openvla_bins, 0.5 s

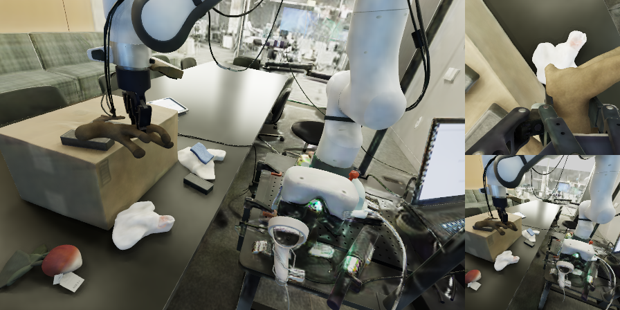R -253 -67 611, -12 84 52, 63 47 -62, 39. Camera 644, 14 -84 -52

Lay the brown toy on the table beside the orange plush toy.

123 170 103 131 111 116 1
